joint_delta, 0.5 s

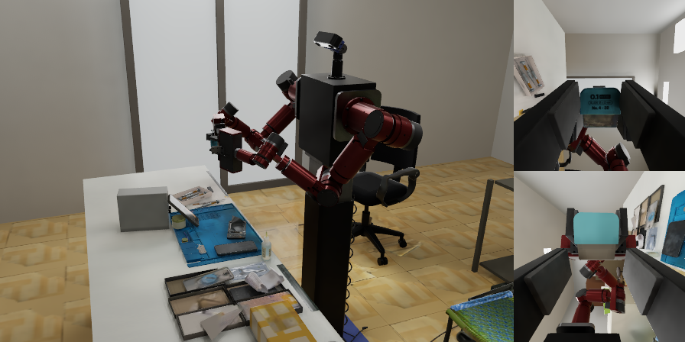R joints 140 -93 61 80 83 -52 -135, 467 -50 336, 21 98 0, 0 0 -100, 51. L joints -110 -115 117 -97 -45 54 -47, 503 -19 336, 34 -94 1, 0 0 100, 37. Camera 953 1673 862, -33 -88 -34, -94 35 0

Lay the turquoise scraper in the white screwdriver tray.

R504489494489494508500460 L497516515500494484488463
